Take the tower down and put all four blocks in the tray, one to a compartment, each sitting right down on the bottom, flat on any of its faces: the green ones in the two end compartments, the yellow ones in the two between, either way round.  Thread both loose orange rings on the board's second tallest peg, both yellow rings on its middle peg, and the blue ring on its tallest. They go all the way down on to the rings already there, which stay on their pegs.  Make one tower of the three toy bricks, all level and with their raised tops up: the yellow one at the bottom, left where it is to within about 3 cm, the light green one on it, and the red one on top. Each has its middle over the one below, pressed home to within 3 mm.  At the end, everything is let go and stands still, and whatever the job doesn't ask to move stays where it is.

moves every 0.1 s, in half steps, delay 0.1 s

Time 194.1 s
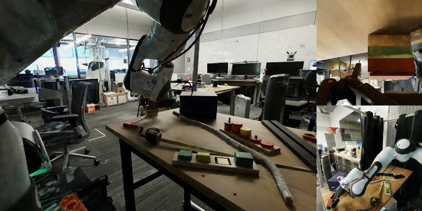C512 R490558486480570569404499473080e501463344

R497482490
R499468482
R502434470492500498500
R506406460486500497500
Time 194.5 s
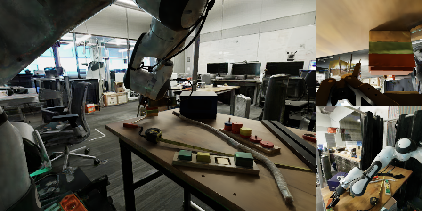C512 R490554486481570569404501473080e499459342

R507390449476500495500
R507386444466500494500
R505404446462502494500
R503420450459502492500
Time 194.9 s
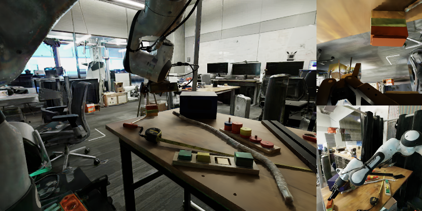C512 R492537482483577561404501471080e494448337

R504446460459504492500
R506464470460504494500
R507482482472504498500
R506494492482504499500
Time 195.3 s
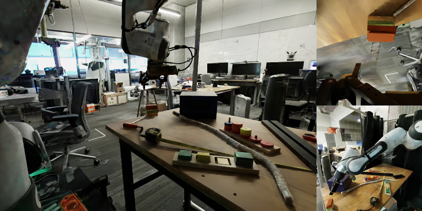C512 R491529477487587548404501471080e487439335

R508506496488504501500
R508512496492506502500
R508510496492506502500
R508508496494504502500
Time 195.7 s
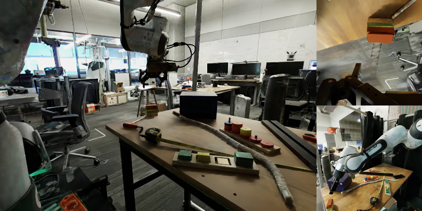C512 R492529477488588546404501472080e486438336

R504504498494502502500
hold
hold
R500502504
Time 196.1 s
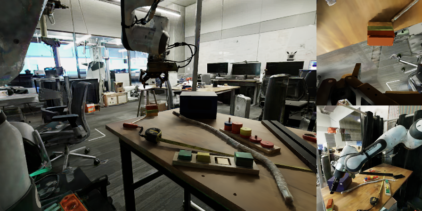C512 R492529476488589543404500473080e485438336

R500504504
R500504504
R500504502
R500504502
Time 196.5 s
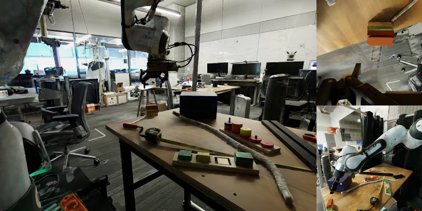C512 R492529476487589543404500473080e486439336

hold
hold
hold
hold
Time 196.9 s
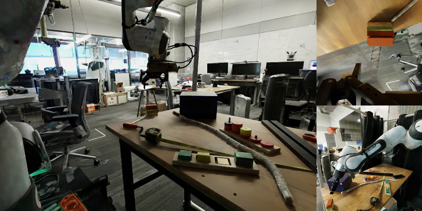C512 R492530476487589543404499473080e486439336

hold
hold
hold
hold
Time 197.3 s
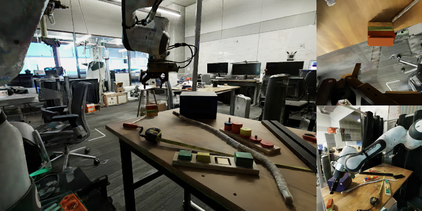C512 R492530477487589543404499473080e486439336

hold
hold
hold
hold
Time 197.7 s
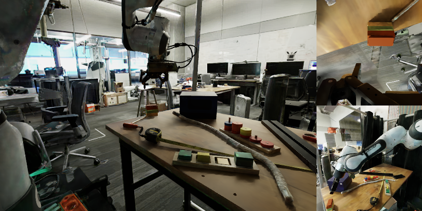C512 R492530477487589543404499473080e486439336

hold
hold
hold
hold
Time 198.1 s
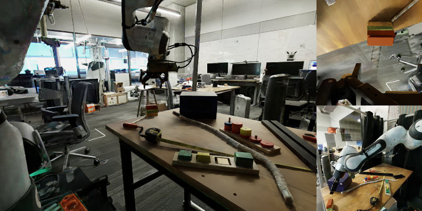C512 R492530477487589543404499473080e486439336

done
